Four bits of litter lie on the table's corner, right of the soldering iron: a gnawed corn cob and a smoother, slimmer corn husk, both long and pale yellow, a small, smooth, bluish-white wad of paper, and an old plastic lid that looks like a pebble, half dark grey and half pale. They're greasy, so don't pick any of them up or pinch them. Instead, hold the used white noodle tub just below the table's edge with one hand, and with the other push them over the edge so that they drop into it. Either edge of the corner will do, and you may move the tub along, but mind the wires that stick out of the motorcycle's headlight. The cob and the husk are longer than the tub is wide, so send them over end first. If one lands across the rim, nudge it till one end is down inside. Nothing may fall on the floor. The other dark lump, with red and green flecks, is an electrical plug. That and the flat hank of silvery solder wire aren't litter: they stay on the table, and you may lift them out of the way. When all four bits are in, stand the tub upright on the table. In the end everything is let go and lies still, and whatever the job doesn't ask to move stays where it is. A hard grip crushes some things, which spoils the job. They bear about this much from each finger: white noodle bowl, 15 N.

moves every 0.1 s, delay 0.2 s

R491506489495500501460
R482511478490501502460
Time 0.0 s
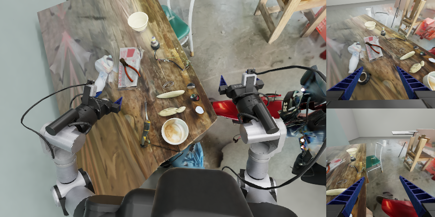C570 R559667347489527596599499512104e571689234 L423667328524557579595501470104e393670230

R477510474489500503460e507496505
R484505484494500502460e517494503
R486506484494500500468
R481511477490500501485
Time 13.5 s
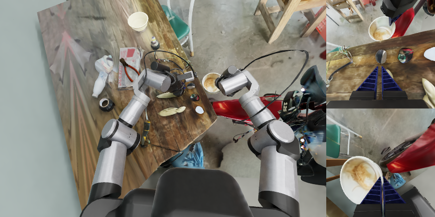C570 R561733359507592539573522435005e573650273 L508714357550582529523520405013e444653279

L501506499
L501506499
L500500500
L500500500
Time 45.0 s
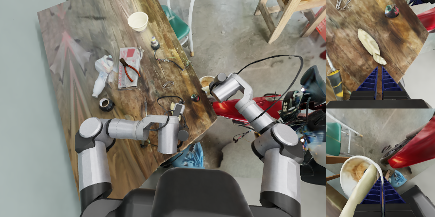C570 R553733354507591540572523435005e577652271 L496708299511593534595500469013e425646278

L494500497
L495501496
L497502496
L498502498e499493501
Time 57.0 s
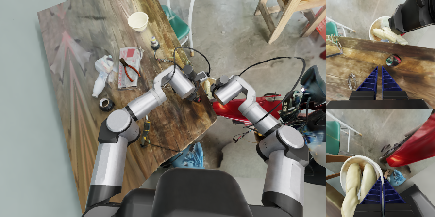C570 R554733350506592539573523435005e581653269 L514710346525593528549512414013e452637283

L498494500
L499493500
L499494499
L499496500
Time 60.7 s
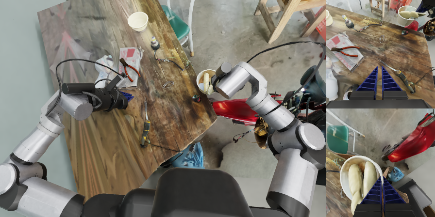C570 R547702345506592539572523435005e586642270 L445678330547577543568499427013e382621243

R469500485
R470500485
R469500484
R469501485
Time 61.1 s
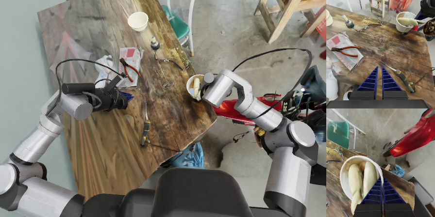C570 R534702338506592539572523435005e581643272 L445678330547577543568499427013e382621243

R469501485
R469500484
R471500485
R483500492e490491505
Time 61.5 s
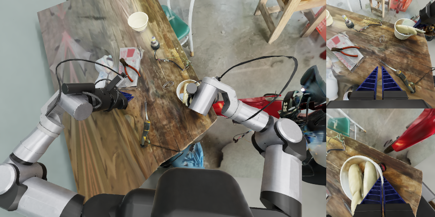C570 R521703331506592539572523435005e575645274 L445678330547577544568499427013e382621243

R487503494e493489505
R489505495
R487507493
R490505495
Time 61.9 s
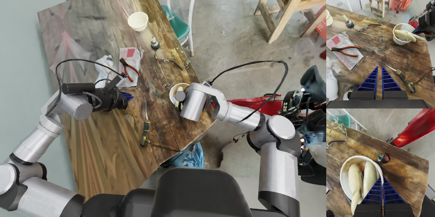C570 R513704327506592539572523435005e570643276 L445678330547577544568499427013e382621243

R493504496
R497505498e497492503
R500506500e499491503
R503505502
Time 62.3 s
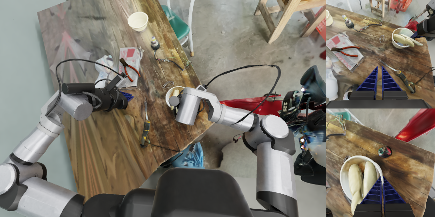C570 R509706325505592539573523435005e567644276 L445678330547577544568499427013e382621243

R501506501
R501506500
R501506499
R501504500
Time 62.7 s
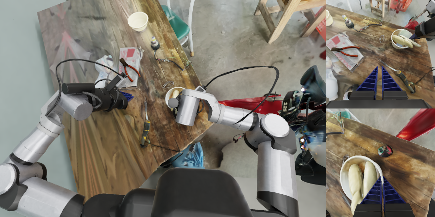C570 R509708325506592540573523435005e567643277 L445678330547577544568499427013e382621243

R500502500e499495502
Re499494502
R503499502
R503500501
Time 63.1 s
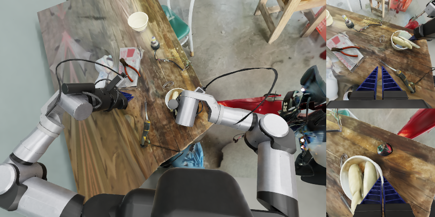C570 R508710325506592539573523435005e567643277 L445678330547577544568499427013e382621243

R502500501
hold
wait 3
R500500500500500499516 L500500500500500500540
R501500499500500500516 L500500500500500500540
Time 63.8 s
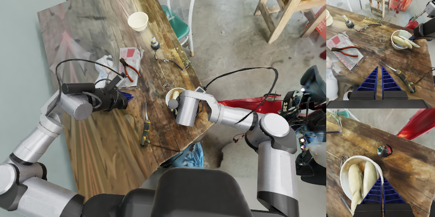C570 R509710325506592539573523435005e567642277 L445678330547577544568499427013e382621243

R500501498500500500509 L500500500500500500540
R501501498 L500500500500500500524
R499490494 L500500500500500500512
R498479489
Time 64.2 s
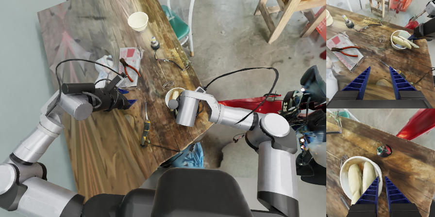C570 R509710325507592540572523435020e567641277 L445678330547577544568499427063e382621243

R498471489
R499471489e505478503
R507470491e513475501
R517470494
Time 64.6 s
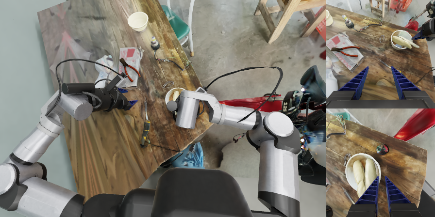C570 R509701320507592539572522435020e568638277 L445678330547577544568499427070e382621243

R515479496
R518482498
R525482498e525478492
R526482499e526476491
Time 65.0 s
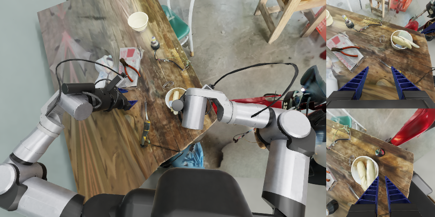C570 R514691318507592539572523435020e574630277 L445678330547577544568499427070e382621243

R515489500
R512492499
R513491499
R513491500e513486493
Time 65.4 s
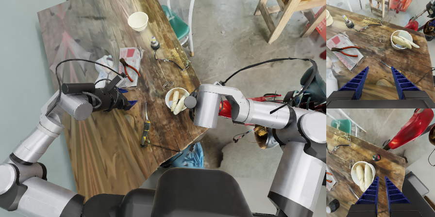C570 R523685318507592539572523435020e582623274 L445678330547577544568499427070e382621243

R510494498e511486493
R509494500
R507496499
R506496499
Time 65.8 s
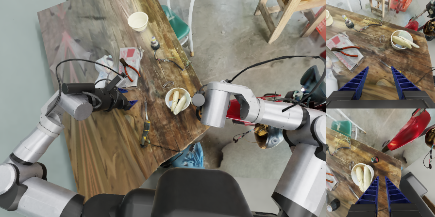C570 R528682317507592539572523435020e586619272 L445678330547577544568499427070e382621243

R505496500
R505497500
R505497499e505490496
R504497499e505489496
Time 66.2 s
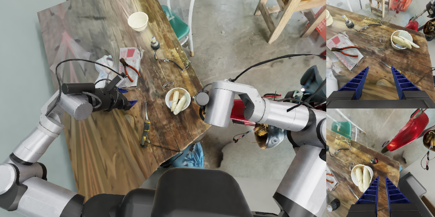C570 R530681317507592540572523435020e588618271 L445678330547577544568499427070e382621243

R503498500
hold
hold
hold
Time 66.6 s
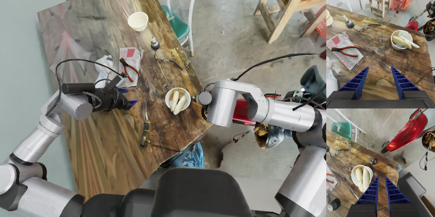C570 R531680317507592540572523435020e589615270 L445678330547577544568499427070e382621243

hold
hold
hold
hold
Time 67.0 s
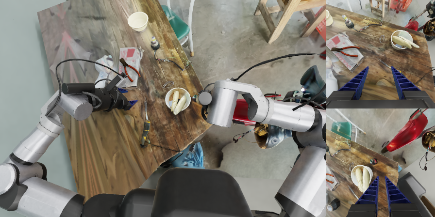C570 R531680317507592539573523435020e589615270 L445678330547577544568499427070e382621243

hold
hold
hold
hold
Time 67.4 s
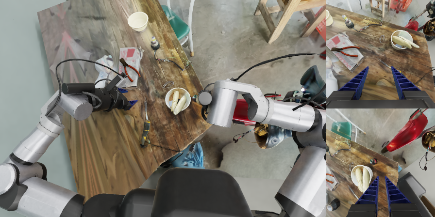C570 R531680317507592539573523435020e589615270 L445678330547577544568499427070e382621243

hold
hold
hold
hold
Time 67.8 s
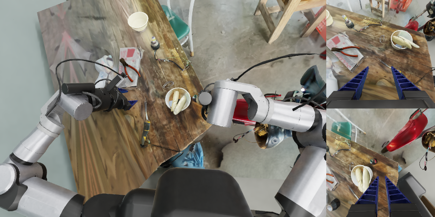C570 R531680317507592539573523435020e589615270 L445678330547577544568499427070e382621243

done
